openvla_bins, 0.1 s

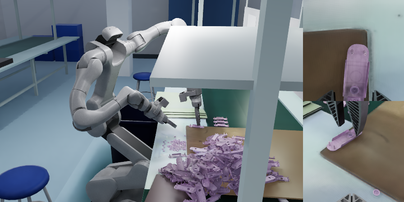R 137 148 1772, 65 47 59, 51 30 -81, 0. L 295 130 1873, 18 94 30, 17 -33 93, 42. Base. Camera 809, 0 -94 -34

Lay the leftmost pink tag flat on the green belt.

128 128 128 128 128 128 0 127 129 128 128 131 129 90 128 128 128
